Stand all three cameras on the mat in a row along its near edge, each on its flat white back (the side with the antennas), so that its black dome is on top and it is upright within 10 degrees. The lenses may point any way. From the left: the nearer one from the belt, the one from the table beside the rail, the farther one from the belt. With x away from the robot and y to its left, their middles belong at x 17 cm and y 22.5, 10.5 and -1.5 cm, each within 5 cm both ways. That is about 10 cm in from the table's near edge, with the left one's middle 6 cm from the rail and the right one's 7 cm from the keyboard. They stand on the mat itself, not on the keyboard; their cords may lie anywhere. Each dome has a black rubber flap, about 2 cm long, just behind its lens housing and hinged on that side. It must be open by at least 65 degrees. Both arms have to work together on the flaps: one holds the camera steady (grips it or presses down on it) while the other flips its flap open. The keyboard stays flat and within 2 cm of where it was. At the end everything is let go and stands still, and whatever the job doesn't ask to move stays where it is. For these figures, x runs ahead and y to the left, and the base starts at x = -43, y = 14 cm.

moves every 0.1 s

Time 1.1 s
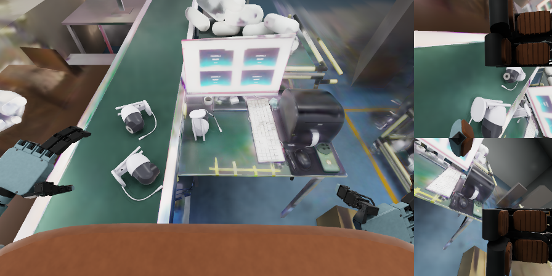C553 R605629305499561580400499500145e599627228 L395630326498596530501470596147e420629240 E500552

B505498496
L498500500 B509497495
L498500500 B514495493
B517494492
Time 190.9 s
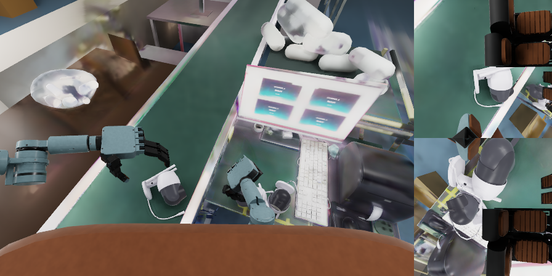C552 R537685335562573472482478404117e578621253 L441642332485597483578522558119e349568292 E500552

R500502500
R500503500
R500502500
hold
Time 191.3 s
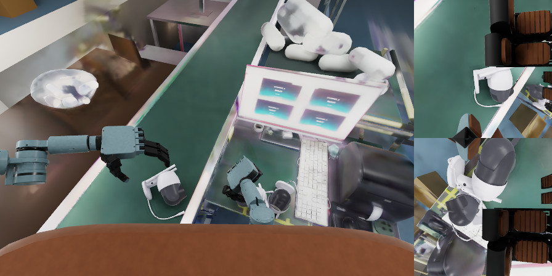C552 R537686335562573472482478404117e578621253 L441642332485597483578522558119e349568292 E500552

Re504500504
Re504500504
hold
hold
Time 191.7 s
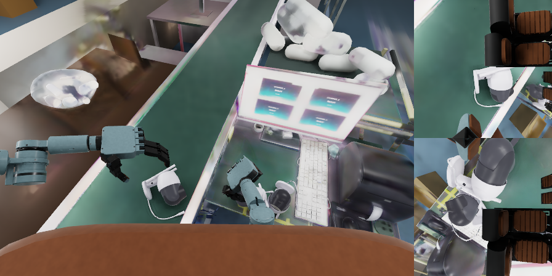C552 R537686335562573472482478404117e578621254 L441642332485597483578522558119e349568292 E500552

hold
hold
hold
hold
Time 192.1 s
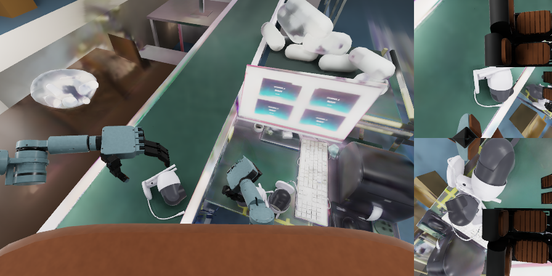C552 R536686335562573472482478404117e578622254 L441642332485597483578522558119e349568292 E500552

hold
Le498504499
Le495508498
Re503532496 Le493512496
R499503500e502537496 Le493515496
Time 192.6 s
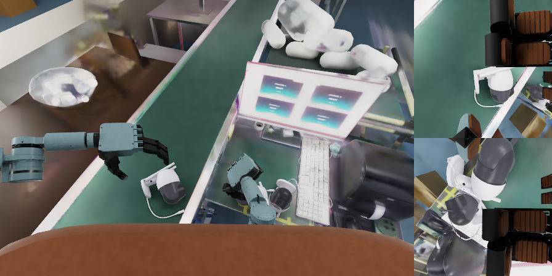C552 R540683332563573473484479404117e584623251 L444639327486597482577522560119e352567284 E500552

Re502536498 Le493515495
R500497500e502536499 L500497500e492513495
R501494500e500536499 L500494500e492512494
R501493500e499535499 L500493500e493511494
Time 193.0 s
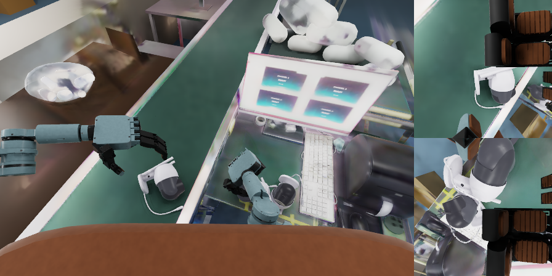C552 R536674334562573472482479404117e579622252 L441631331485597483578522558119e346562289 E500552

R501492499e498535501 L500492500e493511493
R501491499e497534502 L500491499e493511493
R501492499e496533503 L500491499e494511493
R501491499e494533504 L500491500e495511493
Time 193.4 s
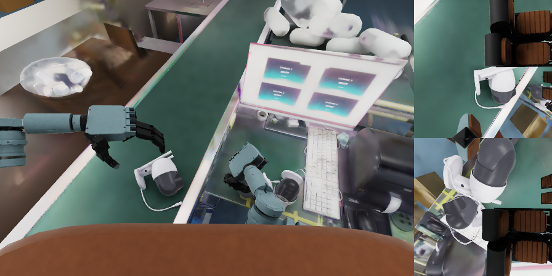C552 R539667332562573471480479404117e579625250 L443623331485597483579522557119e346559288 E500552

R501491499e493532505 L500491500e495511493
R500491499e495531510 L500490499e496511493
R500491499e499529517 L500490499e496511493
R501491499e501528521 L500491500e497512493
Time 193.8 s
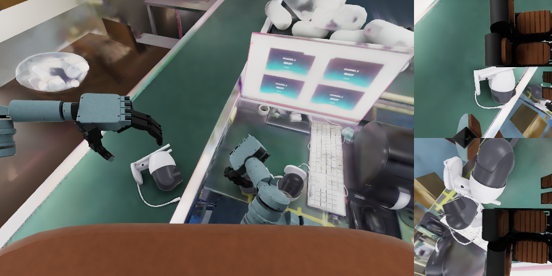C552 R534654332562574472483478404117e576620254 L439610328485597482578522559119e342550282 E500552

R502491499e501526523 L500491500e498512493
R500491499e500523524 L500491499e498511493
R500491499e500515518 L500490499
R500491498e500508512 L500490499
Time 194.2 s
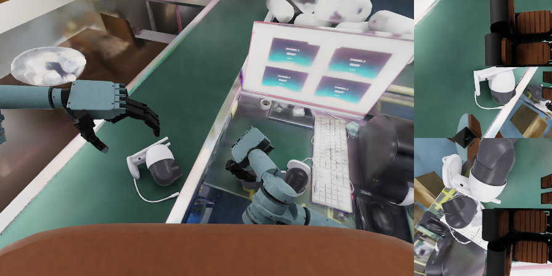C551 R539645336563573474485479403117e582618263 L443601329486597482576522561119e346545279 E500552

R500491497 L500491499
R500490498 L500490499
R500492499 L500491499
R500495499 L500494499
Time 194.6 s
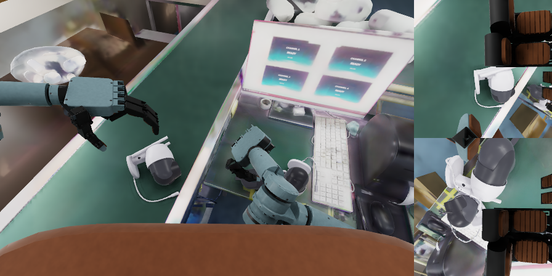C552 R538642333562573472483478404117e580616262 L442598329485597482577523559119e344543281 E500552

R500497499 L500497500
R501498500
hold
hold
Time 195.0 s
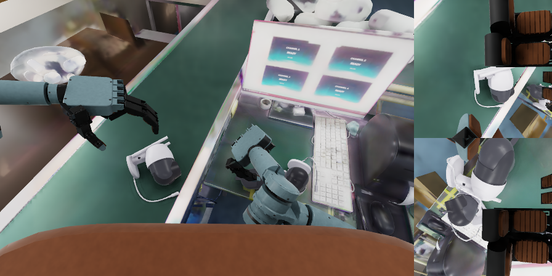C552 R538641333562573473483478404117e580616262 L442597329485597482577522559119e344543281 E500552

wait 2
R502505498501499500500
R504510495503498500500
R507513494503498500500e523505501
R506511495e522501508
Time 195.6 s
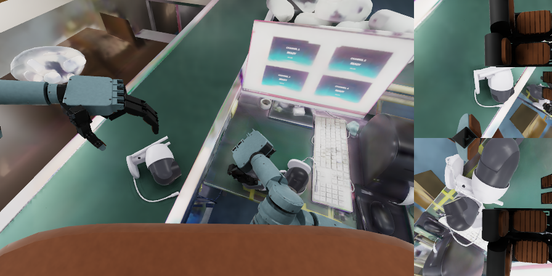C552 R539645331563574476485481403117e586618261 L442597329485597482577522559119e344543281 E500552

R507509497502499499500
R506511496503499500500
R507513495502499500500e520501503
R505510495501499500500e519498509
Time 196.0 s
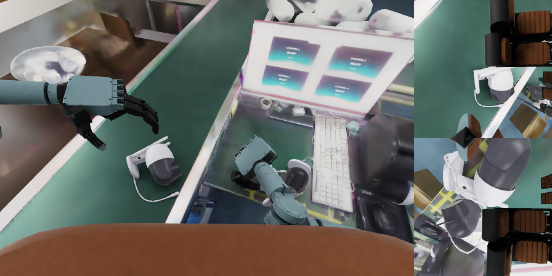C552 R541649329562575480487484402117e593619261 L442597329485597482577522559119e344543281 E500552

R506507499
R505508498501499500500
R506508498
R505508498e511498504
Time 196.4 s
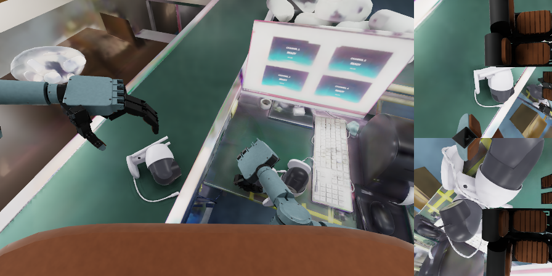C552 R543651328563576481488485402118e596619261 L442597329485597482577522559119e344543281 E500552

R503505499501500500500e508497507
R503504501
R503505500
R504505499
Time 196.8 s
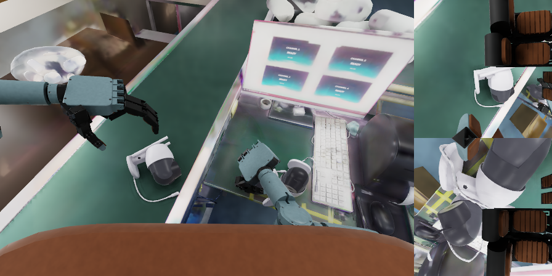C552 R544654328562576482488486402118e599618262 L442597329485597482577522559119e344543281 E500552

R503506499
R503506499
R503504499
R502504500e504499503
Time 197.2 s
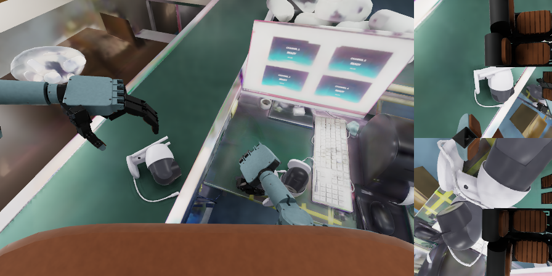C552 R545655328562576482488486402118e600618262 L442597329485597482577522559119e344543281 E500552

R502504500e503498504
R503502500
R502502499
R502503500
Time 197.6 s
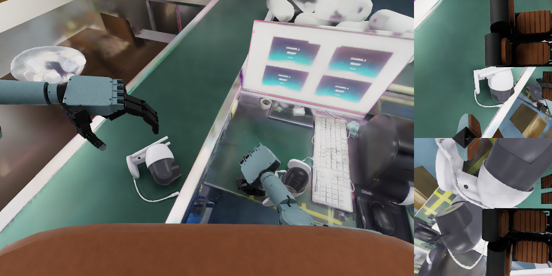C552 R546656328563576482488487402118e602618262 L442597329485597482577522559119e344543281 E500552

R502503500
R501502499
R501502499
R501502500
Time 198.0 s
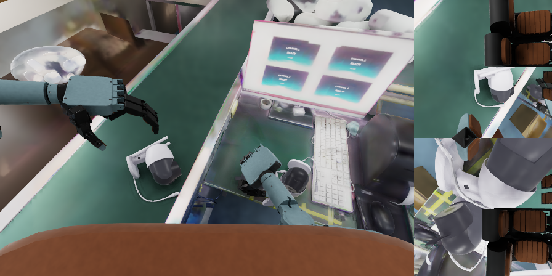C552 R546657327562576482488486402118e602618262 L442597329485597482577522559119e344543281 E500552

R501502500
R502502500
R502502500
R502503500
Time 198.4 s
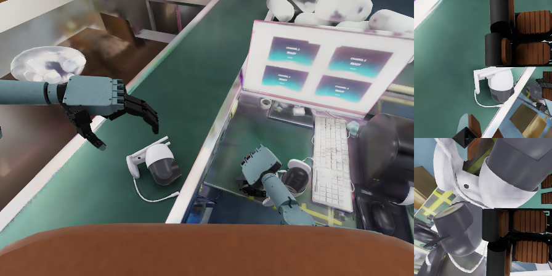C552 R547658327562576482488486402118e603618262 L442597329485597482577522559119e344543281 E500552

R502503500
R502502499
hold
hold
